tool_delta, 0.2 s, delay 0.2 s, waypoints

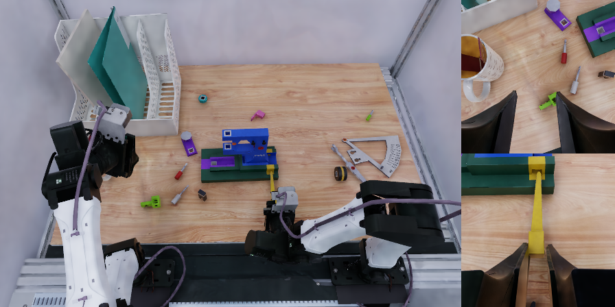R 117 881 378, -3 29 96, 100 -1 4, 16. L -256 682 426, 25 57 78, 94 4 -33, 37. Camera 920, -1 85 53, 100 1 0

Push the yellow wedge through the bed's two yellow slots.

R501498507500500500484 L500500500500500501499
